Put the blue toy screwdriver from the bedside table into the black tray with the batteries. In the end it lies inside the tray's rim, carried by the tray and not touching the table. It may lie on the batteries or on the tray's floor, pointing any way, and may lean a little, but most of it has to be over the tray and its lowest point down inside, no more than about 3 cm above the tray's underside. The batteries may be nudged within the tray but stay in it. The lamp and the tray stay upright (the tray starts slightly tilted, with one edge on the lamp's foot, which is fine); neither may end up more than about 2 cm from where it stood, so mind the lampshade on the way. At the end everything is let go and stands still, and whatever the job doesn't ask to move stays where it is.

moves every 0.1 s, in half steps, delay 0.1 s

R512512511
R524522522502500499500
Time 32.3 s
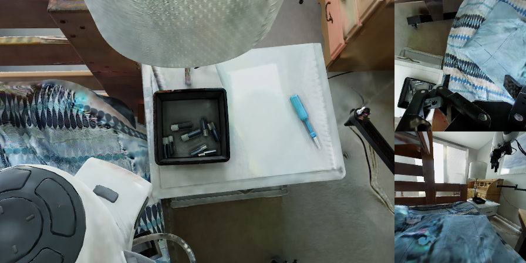C577 R469633235490598484408485464088e539550146

R544538536504502499500
R559550550506502498500
R566556554508500497500
R569558557507500496500
R569558555507500496500
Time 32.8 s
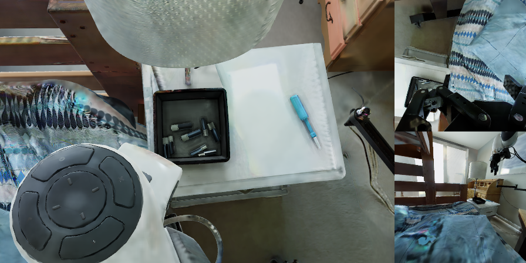C577 R478641242491599486407487466088e539550148

R567556556509500495500
R550542543508498497500
R552542542508498497500
R555544545509500497500
R566550552511500496500
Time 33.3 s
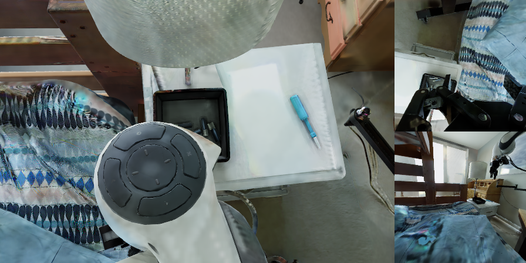C577 R488650250493599490406490467088e538550152

R554540541507500496500
R556542543507500496500
R555544547509500495500
R564550553511500494500
R551540540509500495500
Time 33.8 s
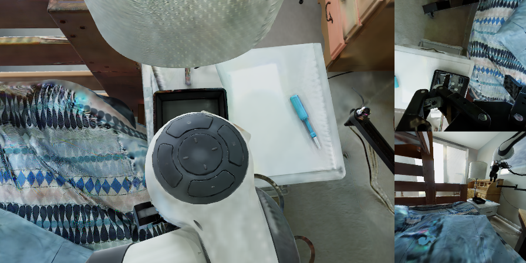C577 R498658258496600495405494469088e537550156

R554544541509500495500
R557544544509500495500
R566550552511500494500
R554540541507498496500
R556544543507498496500
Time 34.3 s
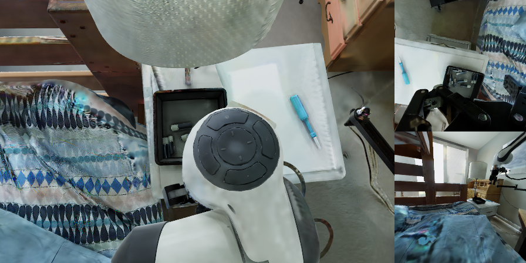C577 R507667266498600500404498471088e536551161

R557546546509500495500
R564552553511500494500
R554542541509500495500
R556546543509500495500
R557546544509498495500
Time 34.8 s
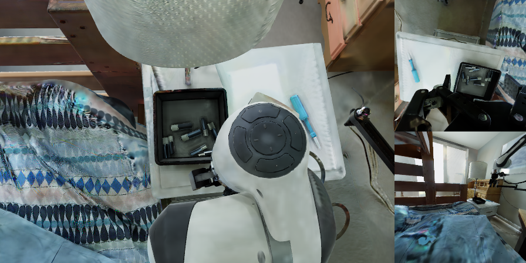C577 R516675273501600505404502473088e535552168

R563552551511500494500
R552542542507498496500
R554546543507498496500
R556546549507498496500
R562550560509500495500
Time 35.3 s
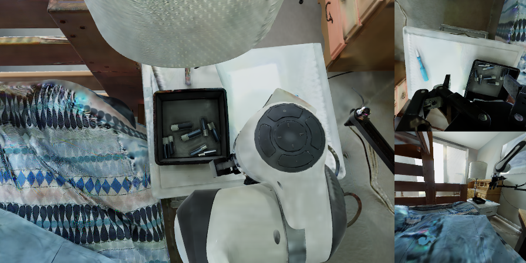C577 R525684280503599510404505474088e533554176

R550540551507500496500
R551546553506500494500
R552548556507500496500
R559554563507500496500
R549544553505498496500
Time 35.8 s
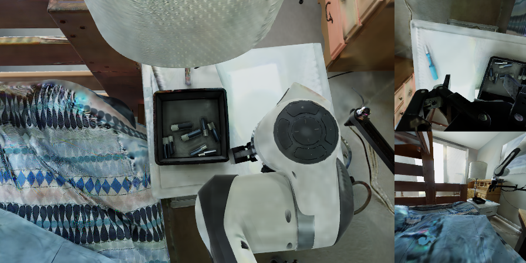C577 R535692287506599514403509476088e532558185

R548550556505498496500
R547554558506500498500
R550560563506500498500
R543548553
R540554556
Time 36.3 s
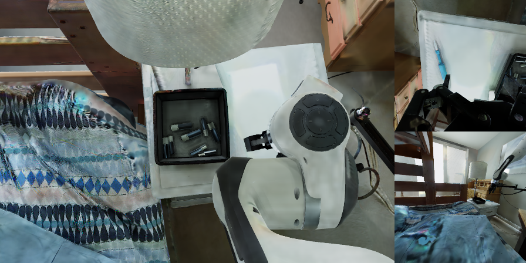C577 R544702295508598516403512477088e532564196

R536558560
R533560563
R529552556
R523548551
R515542546
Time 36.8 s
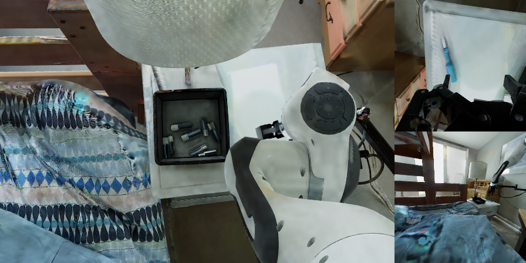C577 R550711302509598516403513478088e533571205

R509536541
R506532538
R507526534
R506520530
R504518526
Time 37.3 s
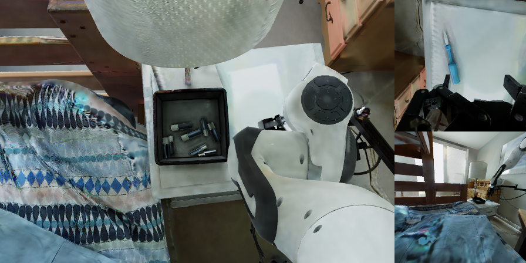C577 R551717306509598516403513477088e533577210

R504516526
R502518525
R502516525
R501512521
R502508518
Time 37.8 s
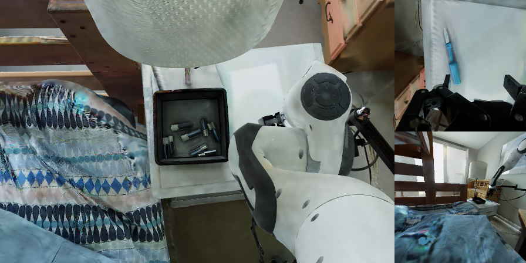C577 R552720308509598516403513477088e534579212

R501504515
R501502515
R500500513
R500500513
R501500510
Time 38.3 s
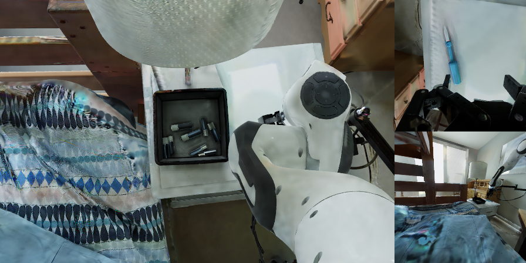C577 R552720309509598517403512477088e534580213

R501502508
R499502504
hold
hold
hold
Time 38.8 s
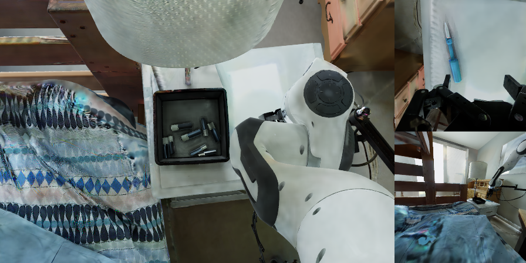C577 R552720310508598517403512477088e534581214

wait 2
R495504497498502501500
R489508497494502502500
R483520499486504502500
R478530503476504504500
R487538513470504504500
R497540522468502504500
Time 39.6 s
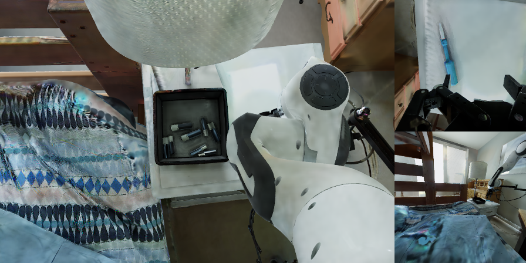C577 R549723310506599510403508476088e534584216

R514542531467500502500
R526542536466498501500
R540542537468494498495
R546540537469490495495
R549538534470486493482
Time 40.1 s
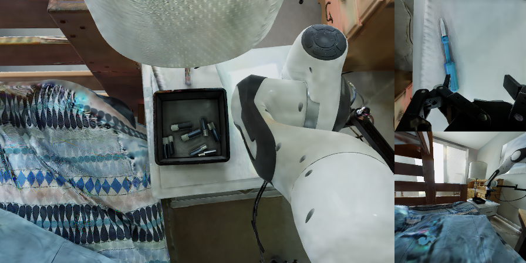C577 R552730314504600492404502473083e536596223

R548532531473486490487
R540524525480488490489
R537520517484490489486
R535516512485490488487
R533510506485490486487
